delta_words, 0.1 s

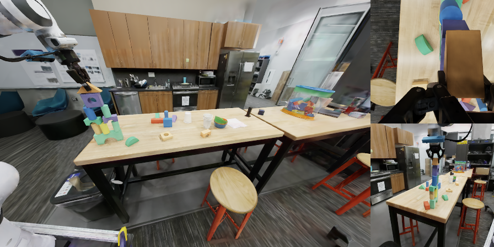R -505 118 571, 23 97 9, -39 1 92, 38. Camera 483, 1 49 87, 100 -2 0

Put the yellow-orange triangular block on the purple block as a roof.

R down 1 near 4 tipaway 0 close 37
